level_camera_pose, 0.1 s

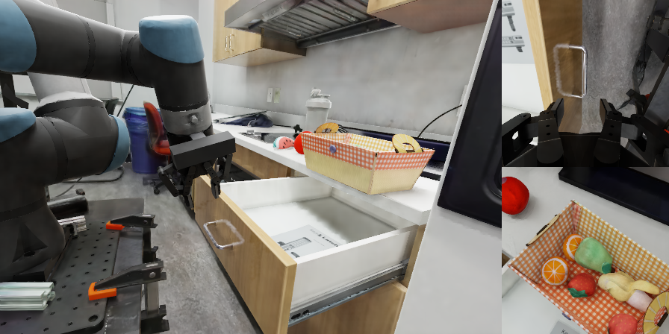R -83 188 457, 9 92 37, -86 26 -44, 44. Camera 175, 2 26 97, 100 -7 0
R479547364509592537414526456044

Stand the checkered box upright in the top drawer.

R480544365510592537414527456044
